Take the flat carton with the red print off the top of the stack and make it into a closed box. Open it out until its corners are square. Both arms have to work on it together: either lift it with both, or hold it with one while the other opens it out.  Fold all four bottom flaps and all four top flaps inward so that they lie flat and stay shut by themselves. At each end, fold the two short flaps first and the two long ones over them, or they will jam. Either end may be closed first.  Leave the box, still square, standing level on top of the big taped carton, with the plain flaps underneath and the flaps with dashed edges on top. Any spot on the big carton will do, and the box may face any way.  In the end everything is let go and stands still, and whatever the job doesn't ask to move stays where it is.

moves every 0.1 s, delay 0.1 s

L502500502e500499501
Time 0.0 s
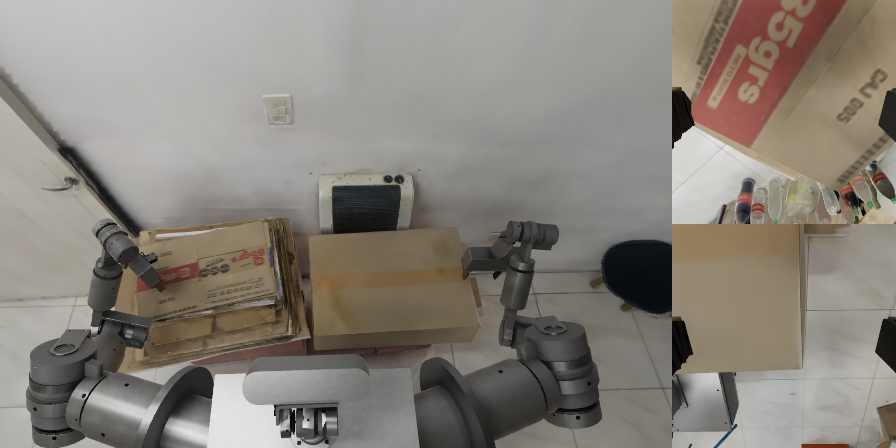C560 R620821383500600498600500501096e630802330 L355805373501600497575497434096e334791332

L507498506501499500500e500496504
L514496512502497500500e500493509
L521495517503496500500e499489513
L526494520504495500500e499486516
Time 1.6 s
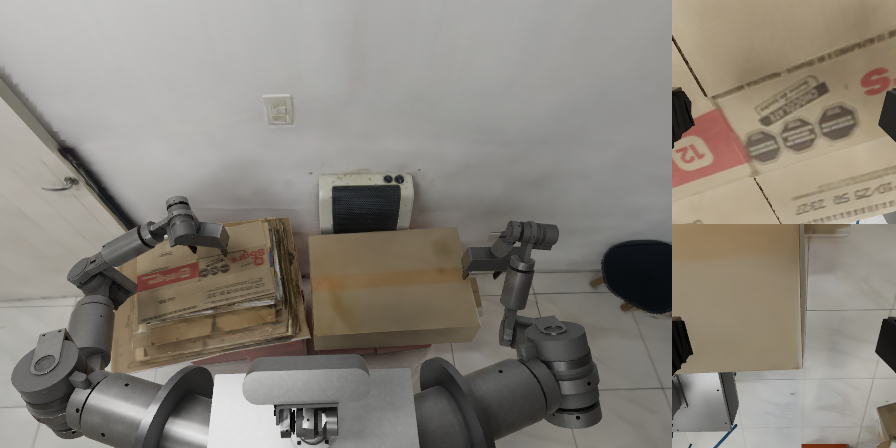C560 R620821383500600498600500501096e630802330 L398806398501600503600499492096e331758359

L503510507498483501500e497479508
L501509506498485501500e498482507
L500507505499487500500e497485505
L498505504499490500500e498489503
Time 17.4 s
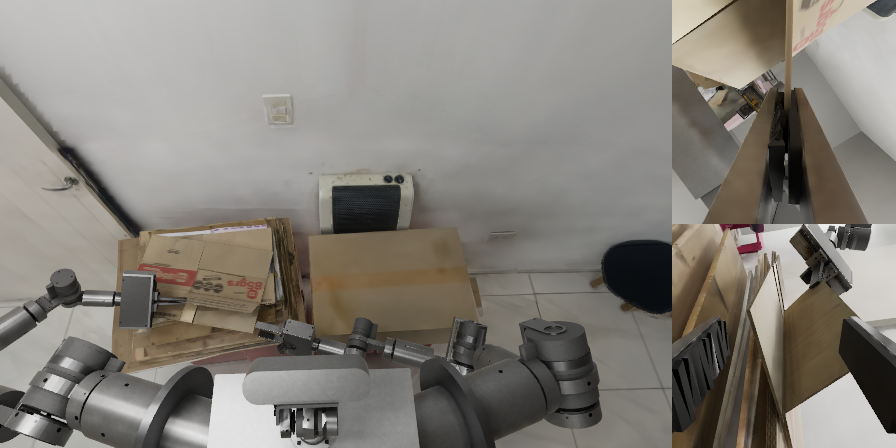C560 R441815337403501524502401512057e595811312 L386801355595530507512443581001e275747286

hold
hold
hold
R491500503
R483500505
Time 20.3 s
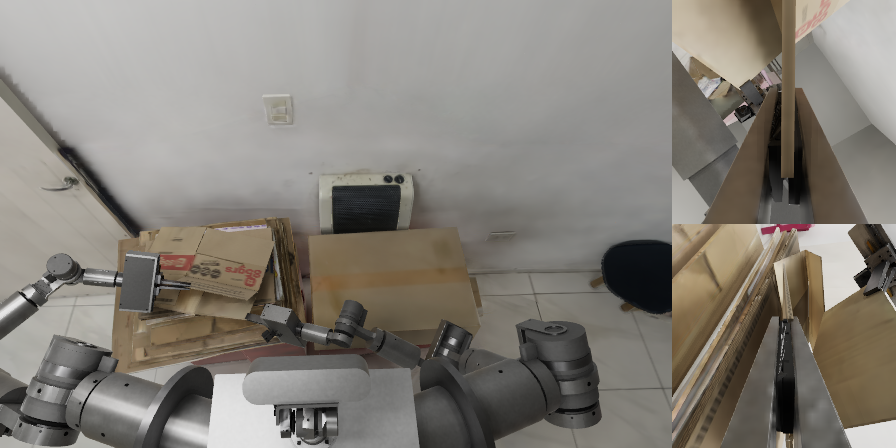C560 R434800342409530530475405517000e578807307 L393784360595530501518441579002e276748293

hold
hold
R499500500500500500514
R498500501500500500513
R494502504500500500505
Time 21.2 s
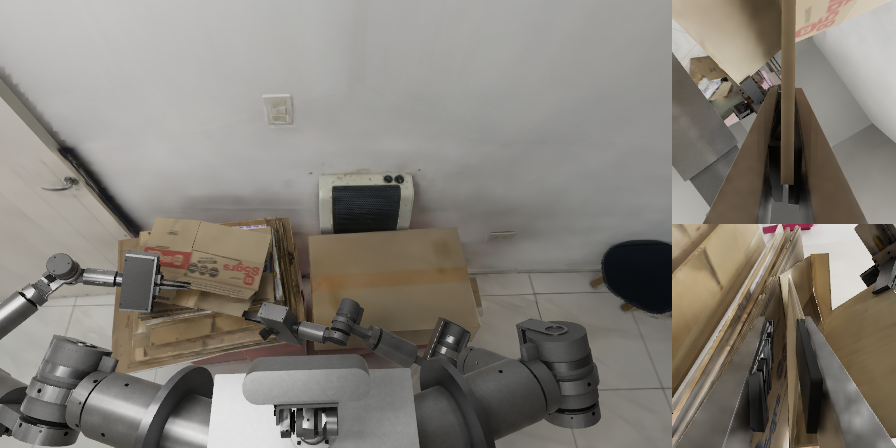C560 R430803344410530530474405518012e576806309 L393784360595530501518440578002e276748293

R500500500 L503499499
R493503503 L503500499
hold
R506498497
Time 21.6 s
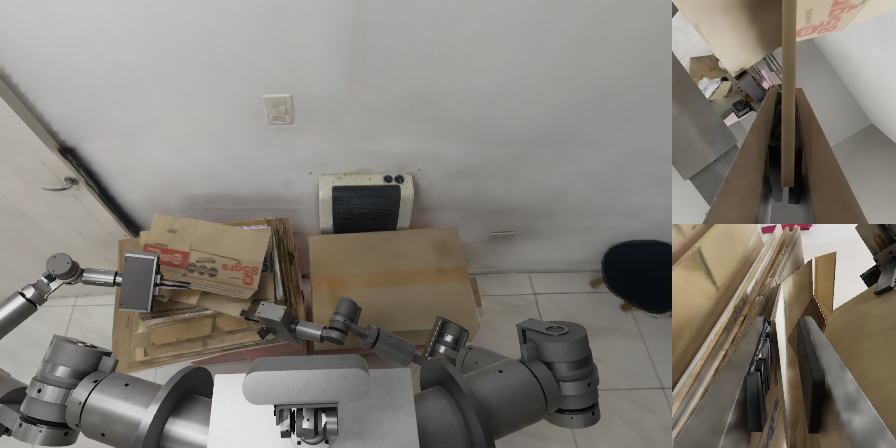C560 R430803344409530530475405517013e576805309 L393784360595530501518441579002e276748293

R505498498
hold
hold
hold
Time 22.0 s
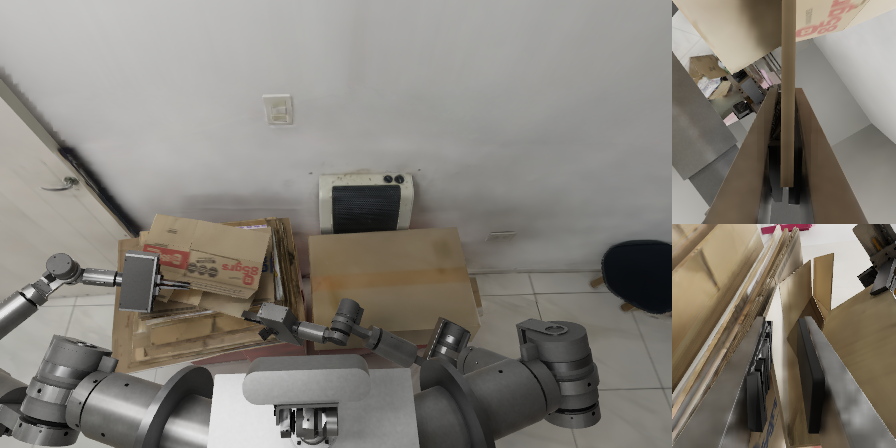C560 R431802344409530530475405517013e577806309 L393784360595530501518441579002e276748293

R506499498
R512496496
R516495495500500500540
R518495494500500500540
R514497495500500500520
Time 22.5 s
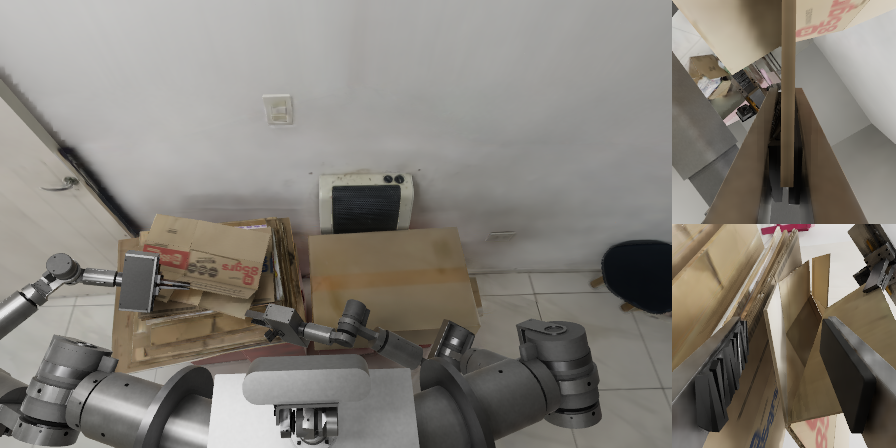C560 R437800342409530530475405517045e580808308 L393784360595530501518441579002e276748293

R509498497500500500505
R504499499
hold
hold
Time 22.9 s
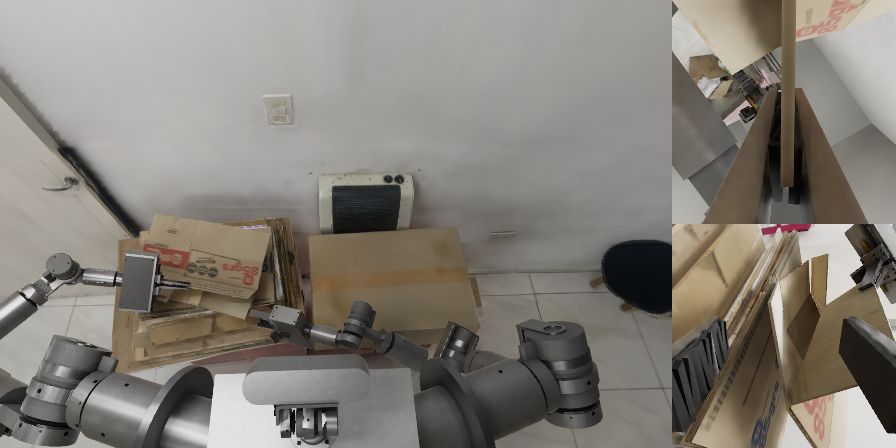C560 R440799341409530530475405517057e583809306 L393784360595530501518441579002e276748293

hold
R493506505506503497496
R486512510512505493500
R482510508510504495495
R481508508506502497500
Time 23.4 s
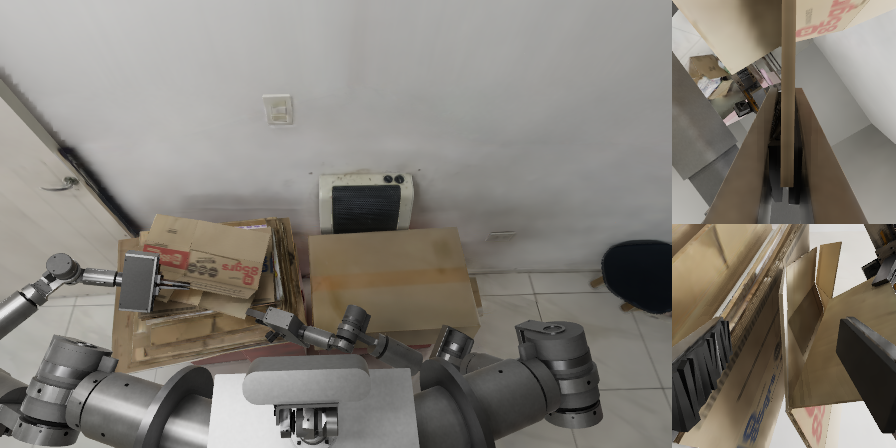C560 R435803345413530539470405506052e577807304 L393784360595530501518441579002e276748293

R482508508
R482505509
R482505509
R482505508
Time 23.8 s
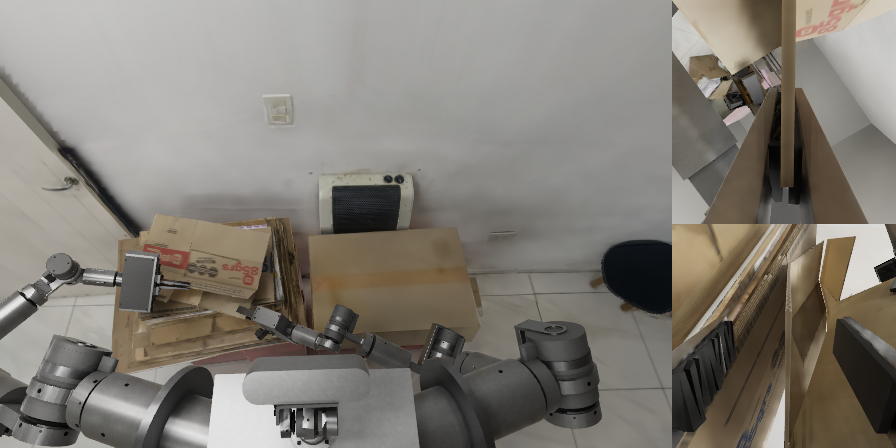C560 R428806348414531540468405505051e572805304 L393784360595530501518441579002e276748293

R490503504500500501460
R497500501500500501460
R500500500500500500473
R500500500500500500485
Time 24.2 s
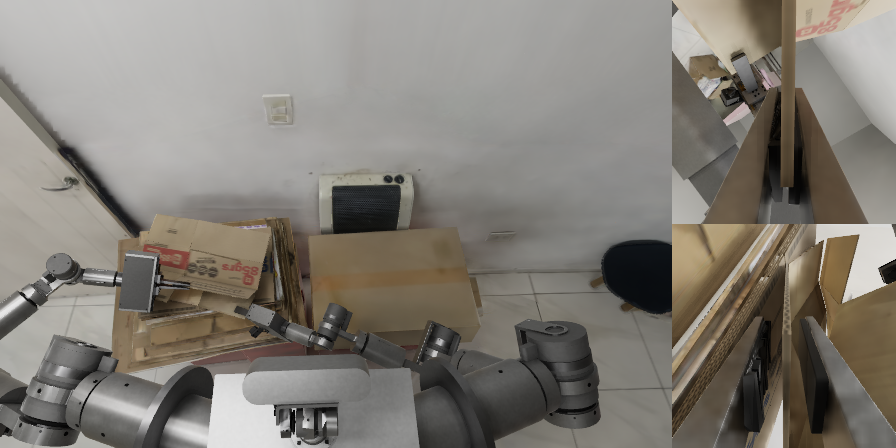C560 R425807349413530540469405504002e569803306 L393784360595530501518441579002e276748293

hold
hold
hold
R500492499499500500499 L500493500
R500485499498499500499 L500485501502499500499
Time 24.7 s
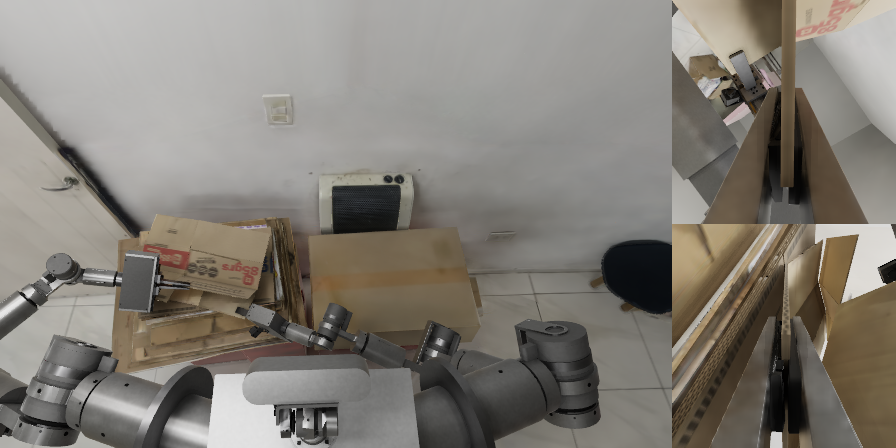C560 R425806349413531540469405505001e568803306 L393783360595530501518441579002e277749294

R513478499496503495499e496497505 L513478505502503500499
R526474500495507491499e491496497 L526474508500506499499
R530465499491507492499 L533467511501507498499
R532460497487507492499 L535464510501508498499
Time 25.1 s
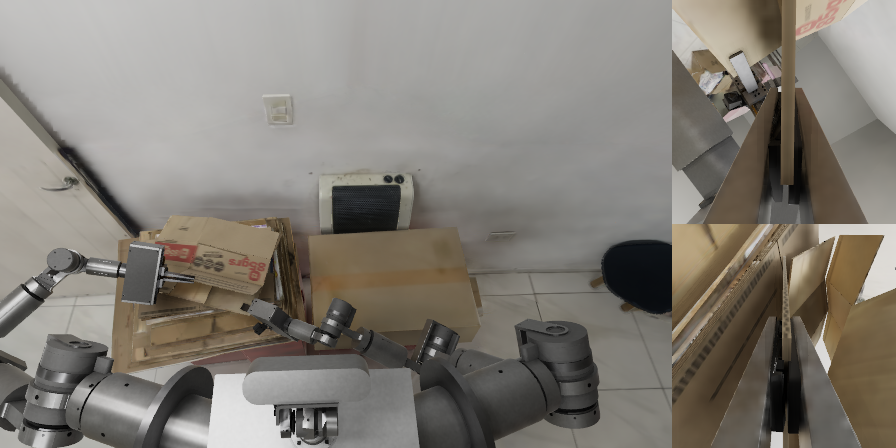C560 R434795349421544542459410516001e565801306 L402772362595529494523441577002e280754301

R518475499492504496499 L521477507501504499499
R502492500e498497508 L506493503
R499499499e502499508
hold
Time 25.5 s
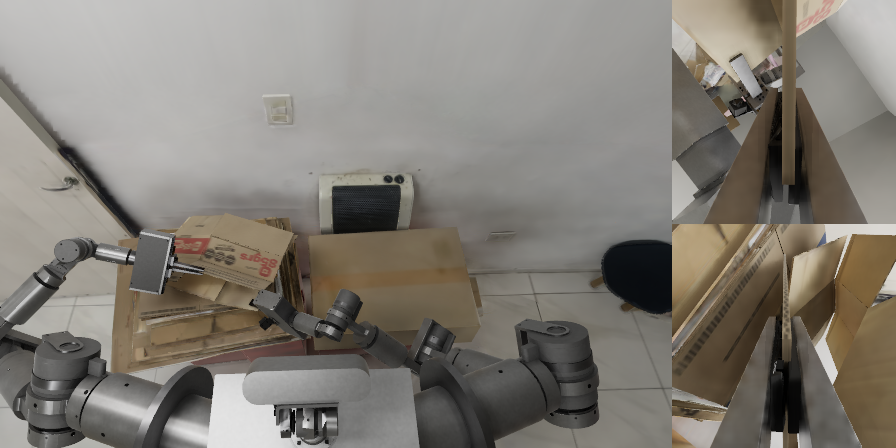C560 R439789349424550542456414525001e561799306 L407767364595529491525440576001e285759309

hold
hold
R515482498494502497499 L516485504500504499500
R530466497487504493499 L532470509500508498500
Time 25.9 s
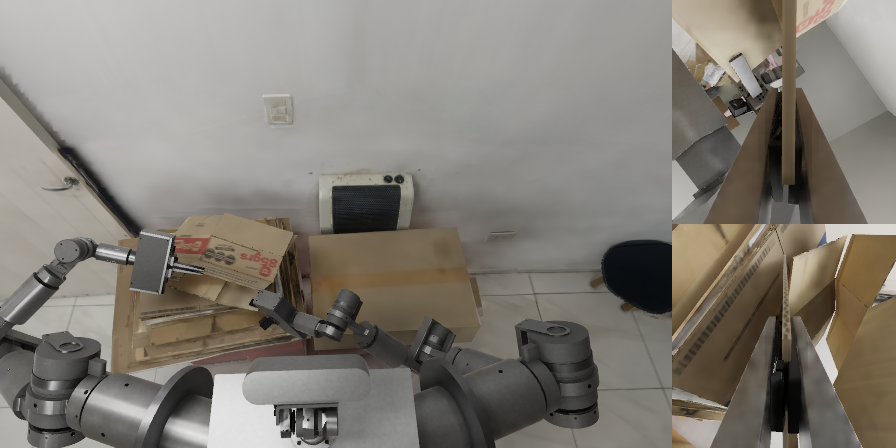C560 R442787348426554540454416528001e559796309 L410765365595528489527441576002e289760314

R532459499485504494499e476474526 L538464513501508498499
R532460499485504495499e479471535 L538466513501508498499
R532463501486504495499 L537470513501508498499
R531467500486504496499 L537473513500508499500
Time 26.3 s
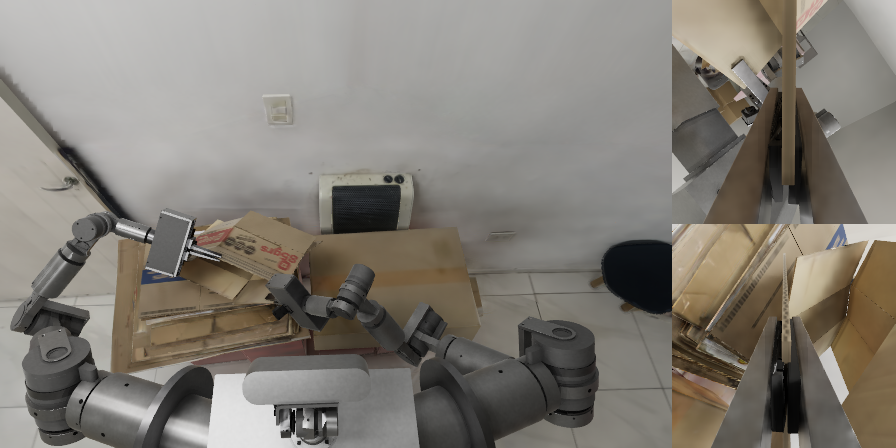C560 R456771348435570530447430548001e550785318 L425752370594526477535440572001e304764334

R527472502487504495499e488470534 L534475513501508499499
R524475505489504494499e492467540 L531476514501507499499
R523477507491504494499 L529479515501506499499
R522479505490503495499 L528481514501507499499
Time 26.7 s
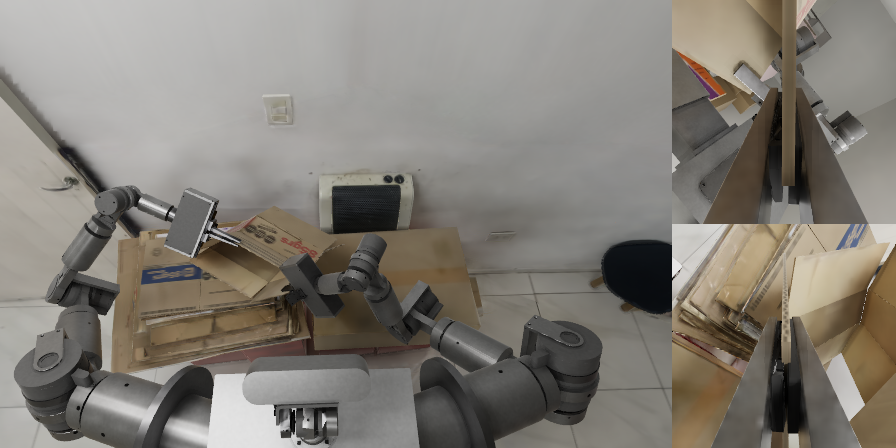C560 R468761350444580521444445562001e545773330 L439742377591526467542440568001e321761351

R520482504491503496499 L526483512501506499500
R518484504492503496499e500478523 L525485511501505499500
R516486504492503497499e503480523 L521488510501505499500
R515488505494502497499 L519489509501504499499
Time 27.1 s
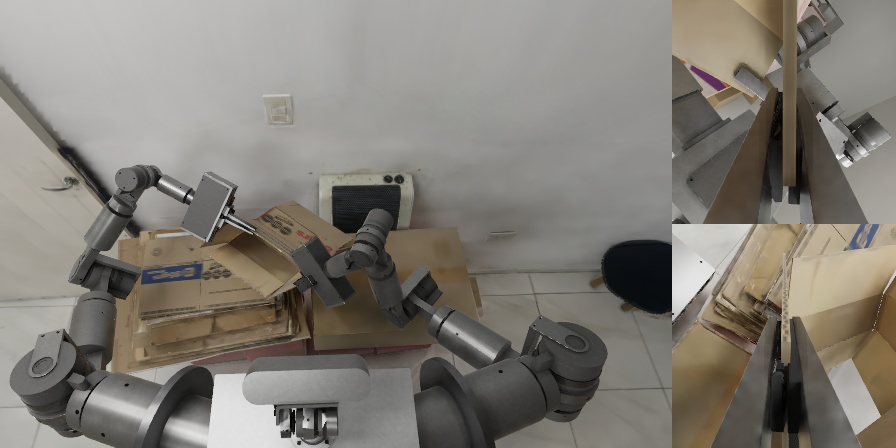C560 R476754352450586512444457571001e542765337 L449736382588526459547439563002e333756360

R508494502497501498499 L511494505
R501498501 L503498502
R501500498500500500517
R504500495500500501517
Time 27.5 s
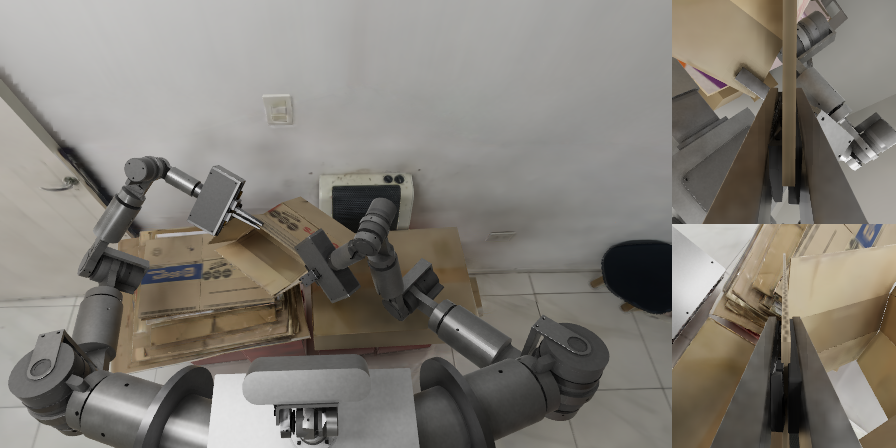C560 R478753352452587510444460572011e542761340 L451735383587525458548438562002e338754363

R509492494500500501506
R513483494e503487514
R518472492e501477519
R524466492
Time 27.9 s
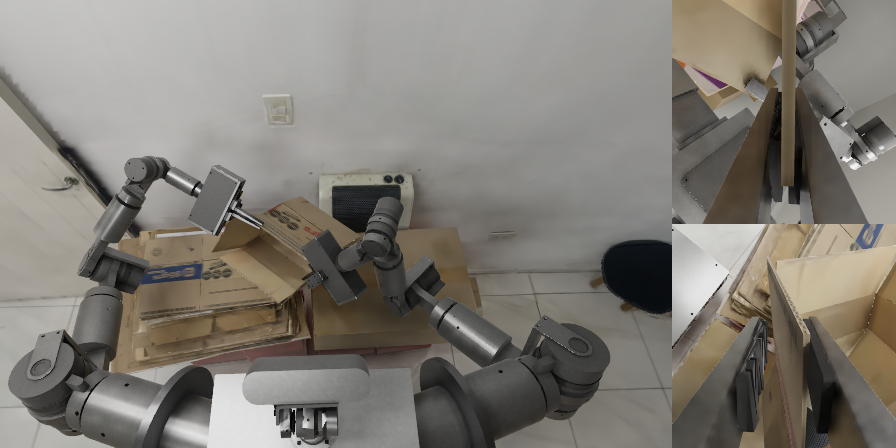C560 R483748349451587510444460573018e543759342 L451735383587525458548438562002e338754363

R534473503494504507493 L502496498502500503499
R543483514488508514493 L504492497504501506499
R546489518487509517494e529515519 L505491496505501507499
R546490518487509517500e533515521 L505491496505500507499
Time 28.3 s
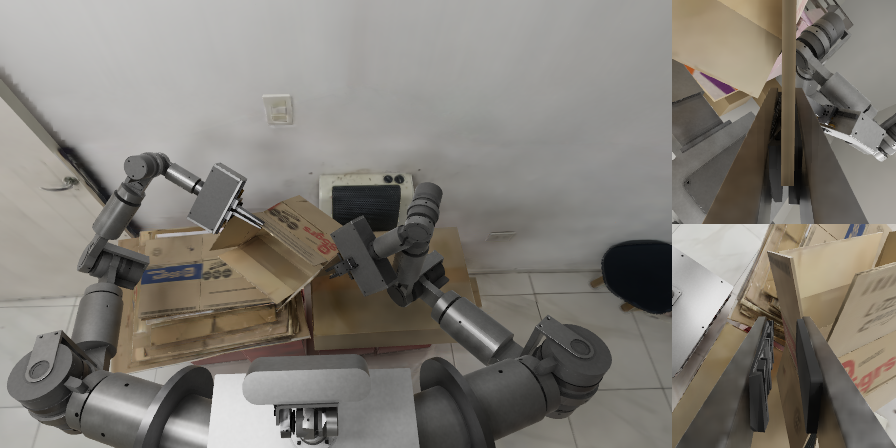C560 R499738352441580504454462581010e546756348 L452733382585532459552439560002e339750365

R548496521487509516500 L504491497504500506499
R547500522487508517500 L504490497504501506499
R545509522488506517494 L505490496505501507499
R544515523489504517494e550541502 L505490496505500507499
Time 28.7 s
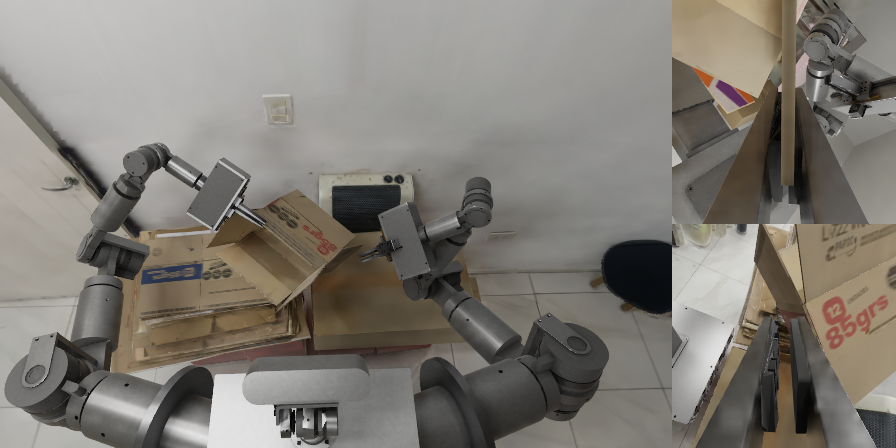C560 R521737363420561496474472593000e562767352 L454729381580545461559441555002e342742369

R543520523489503516500e558546497 L511493491500503502499
R543524524490503514500 L516496485496507497499
R542524523490503515500 L518497483494508496499
R541524522490503516500e545537477 L518497484494508496499
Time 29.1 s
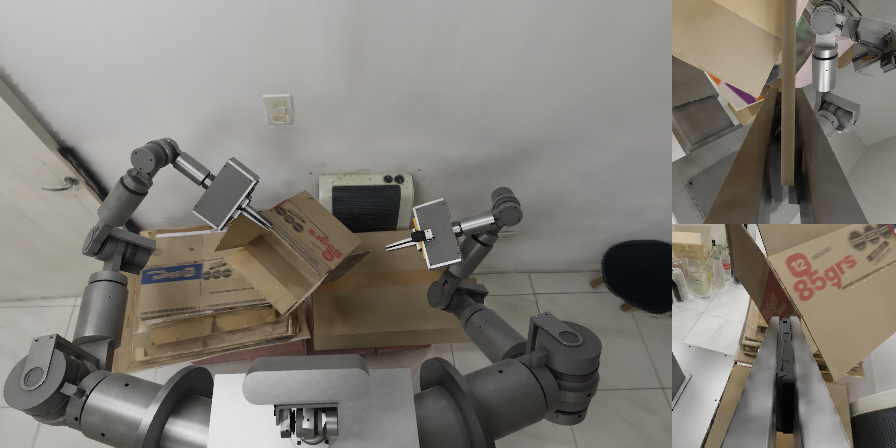C560 R539745373408539492484482597000e581784349 L461726376578542453563442552002e349739371

R534526523490501516500e542534476 L518497484494508496499
R529531524489498514500 L518497483494508496499
R510531520490493512500 L518497483494509497499
R494531517492490511500 L518496483494509497499
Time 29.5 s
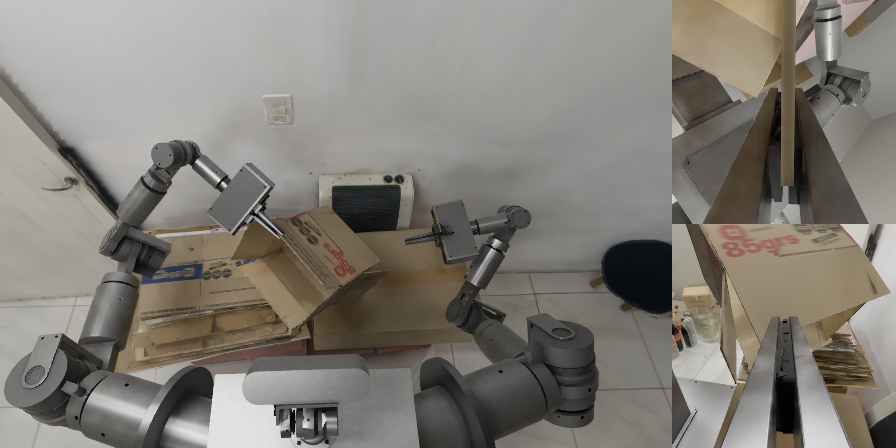C560 R549756383403519486484492598000e592794342 L467725370574534442565442549002e357741372

R485527514493488509500 L518496483494508496499
R480524511494488506500 L518497483494508496499
R478523510495488506500 L510498491497504498499
R478523510496488506500 L503499498
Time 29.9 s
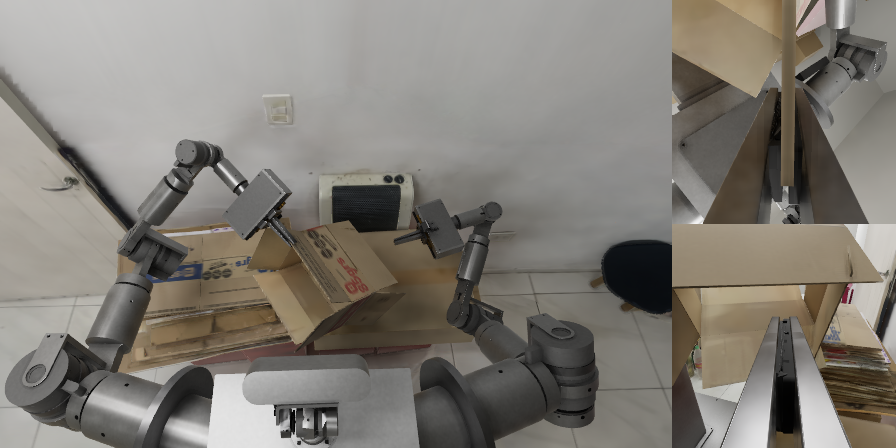C560 R541769389406503465465500594000e593794342 L475723363568525431568442546002e367743373

R488513506498493503500
R497502502
hold
hold
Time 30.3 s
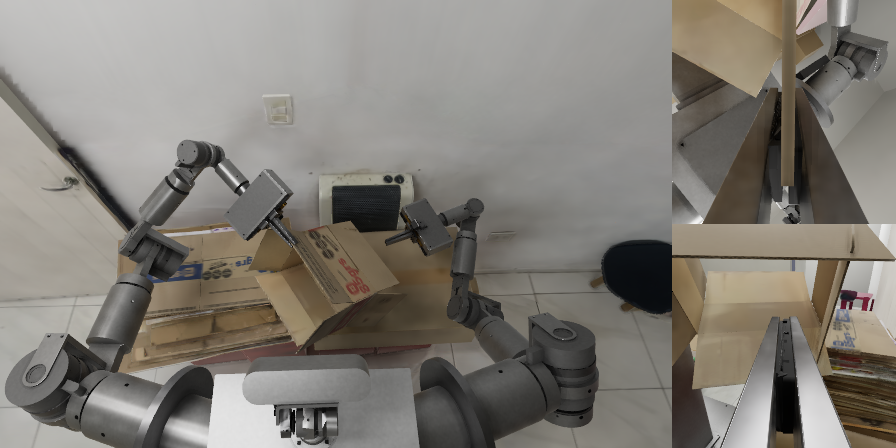C560 R538772390408500460460500592000e592792344 L475723363568525431568442546002e368743372

hold
R478500486 L500501499
R457500473 L501502499
R459492473 L501502499501500501499
R468482479 L501501498
R484470489
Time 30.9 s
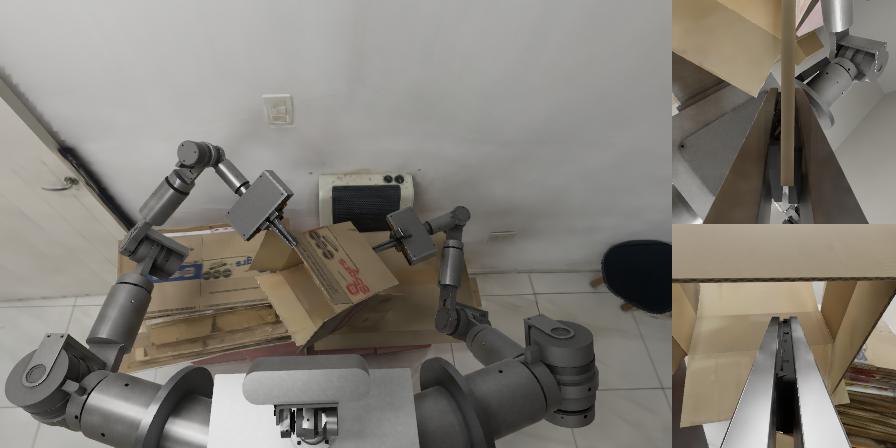C560 R522768380408501460460500592000e582793337 L475724363568526432568443546002e368743373

R497461497
R504464499
R507471497500501500500e500494508
R517506493e515511493
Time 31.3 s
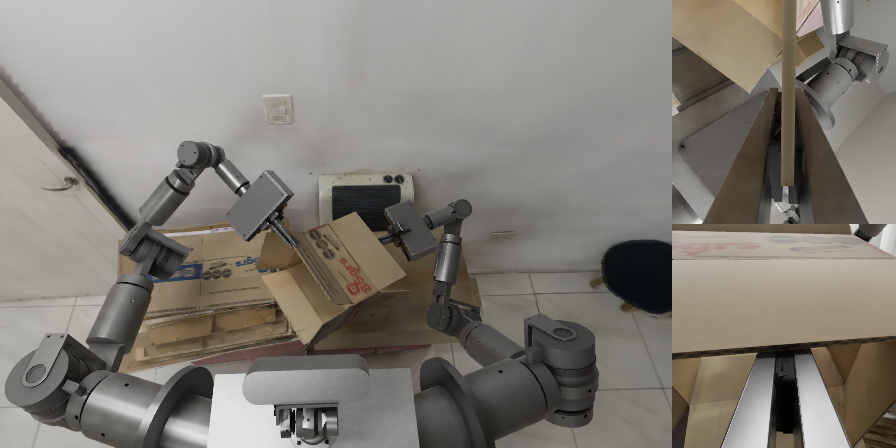C560 R523753378408500460460501592000e579792337 L475724363568526431568443546002e368743373

R526540488
R528548481
R528546476499501500500
R524539466
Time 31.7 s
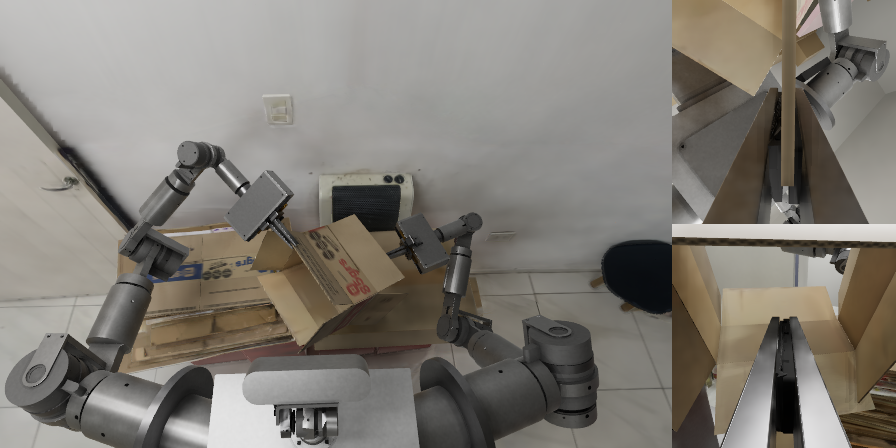C560 R534771371408500461461500592000e587800328 L475724363568526431568443546002e368743373

R520532456
R517528451500501500500e518522446
R516526450e520520443
R510521446
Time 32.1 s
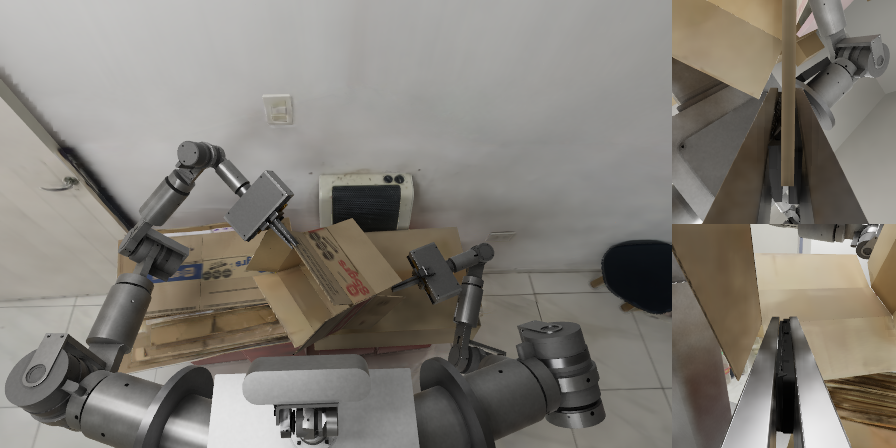C560 R543783351408500462462500592000e593808307 L475724363568526431568443546002e368743373

R503515444499501500500
R482500457499502500500
R464488471500502500500
R462489502500502500500e483497493
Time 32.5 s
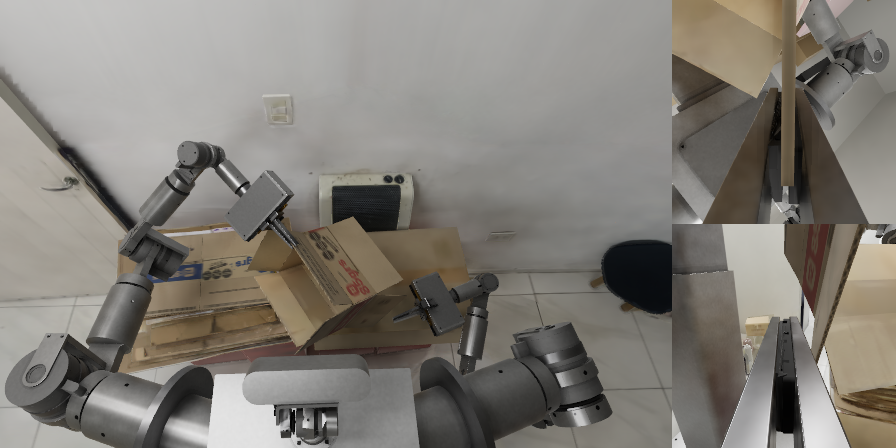C560 R537784333407500464464500593000e592811291 L475724363568526431568443546002e368743373

R466494528499503500500e490497516
R469496535500504500500
R468495534501504500500
R467492527500504500500
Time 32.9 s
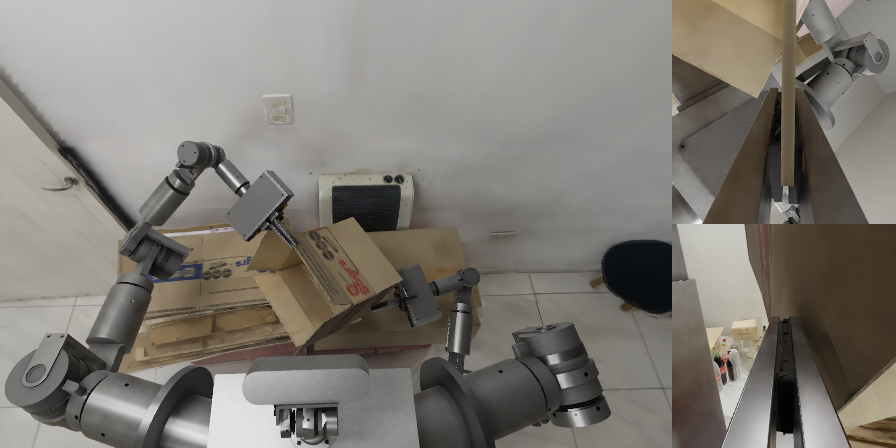C560 R522782346405501470470501595000e585809293 L475724363568526431568443546002e368743373

R467490521500504500500
R469489511500504500500
R470487503500504501500
R483492499e496499495
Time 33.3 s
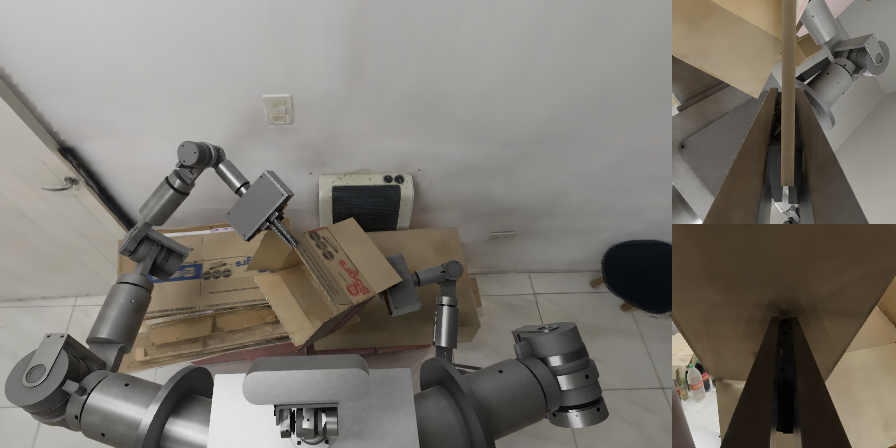C560 R510778351403500475475501597000e579807296 L475724363568526431568443546002e368743373

R495498498e505502500
R508510520500501499500
R517518541500503499500
R519520548500503500500
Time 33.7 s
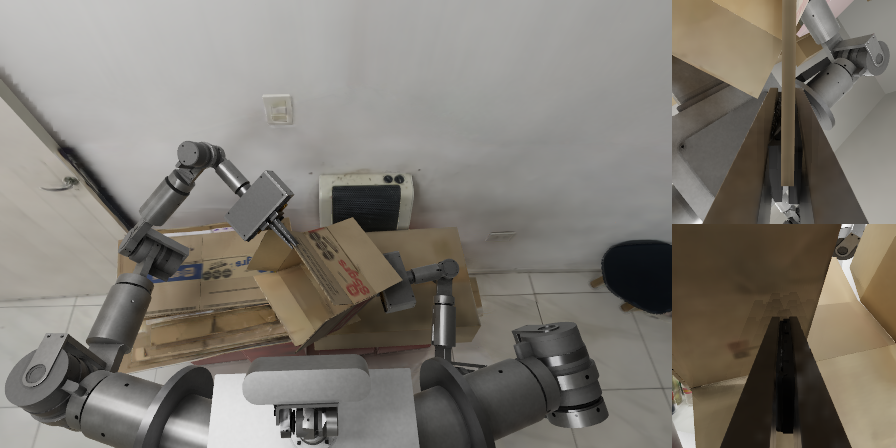C560 R510781360402500478478501598000e581807301 L475724363568526431568443546002e368743373

R517520548500503500500
R507515551500504500500
R498512553500504500500
R488507551500503500500e506490538
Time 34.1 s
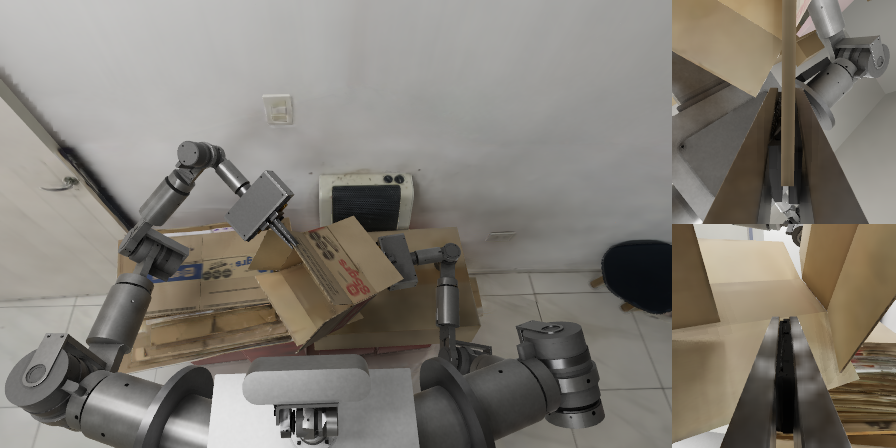C560 R513788379401500483483501598000e584805313 L475724363568526432568443546002e368743373

R481504550501503500500e503487538
R473498541501503500500
R466492534
R465485506
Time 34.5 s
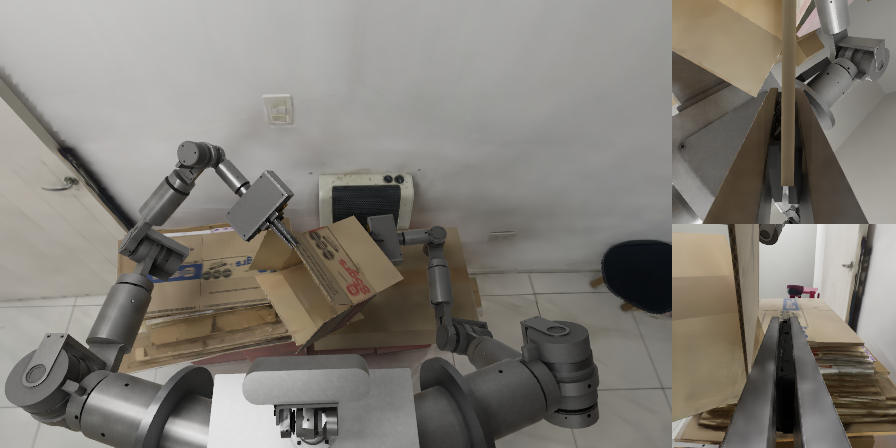C560 R501788399401500488488501599000e582800326 L475724363568526432568443546002e368743373

R466479482
R484486467
R503491460
R504493462
